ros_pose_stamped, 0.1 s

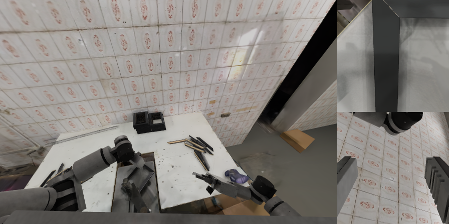R 303 -117 215, 20 94 28, -58 -12 81, 38. L 427 227 51, 8 -5 -100, -52 -86 0, 77. Base. Camera 78 -2 793, 77 3 -64, 2 -100 -2
right_pose: {position: {x: 0.3026, y: -0.1174, z: 0.2152}, orientation: {x: -0.108, y: 0.589, z: 0.740, w: 0.307}}
right_gripper: {position: 0.0382}
left_pose: {position: {x: 0.4269, y: 0.2275, z: 0.0508}, orientation: {x: 0.962, y: -0.269, z: 0.044, w: 0.011}}
left_gripper: {position: 0.0767}
base: {forward: 0.0000, left: 0.0000, turn_left: 0.000}

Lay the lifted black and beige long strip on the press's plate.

right_pose: {position: {x: 0.3027, y: -0.1173, z: 0.2151}, orientation: {x: -0.109, y: 0.589, z: 0.740, w: 0.307}}
right_gripper: {position: 0.0376}
left_pose: {position: {x: 0.4292, y: 0.2267, z: 0.0917}, orientation: {x: 0.971, y: -0.235, z: 0.034, w: 0.006}}
left_gripper: {position: 0.0778}
base: {forward: 0.0000, left: 0.0000, turn_left: 0.001}
